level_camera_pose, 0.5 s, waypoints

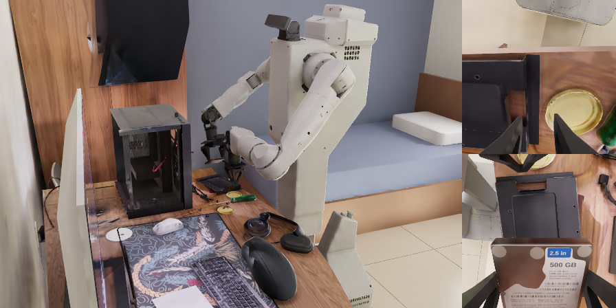R -72 772 2043, 17 88 -44, -90 -4 -43, 70. L 15 830 1922, 0 100 -1, 53 0 -85, 28. Camera 883, 0 34 94, 100 0 0
R482693761517588456410496457070 L504708731500600499553500415028

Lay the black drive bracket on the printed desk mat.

R480680760528557423407497464029 L502710732499600499552500415028
